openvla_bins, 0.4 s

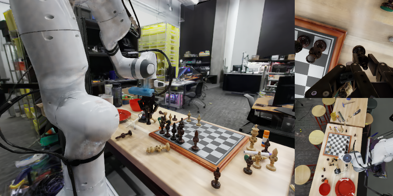R 6 102 803, 0 97 24, -83 -13 54, 20. Camera 391, 0 -97 -24

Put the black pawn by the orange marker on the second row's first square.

146 102 117 128 128 128 0
